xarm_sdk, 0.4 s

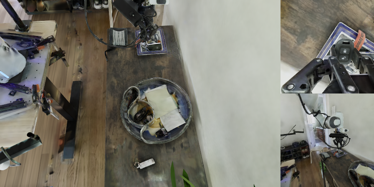R 623 42 125, 4 -3 -100, -53 85 -5, 33. Camera 564 -526 700, 3 45 -89, 100 -6 0
arm.set_servo_cartesian([622.6, 41.9, 124.6, -177.3, 0.9, -148.2])
arm.set_gripper_position(315)

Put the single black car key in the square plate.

arm.set_servo_cartesian([679.9, 88.8, 109.1, -176.3, 0.1, -111.0])
arm.set_gripper_position(3)
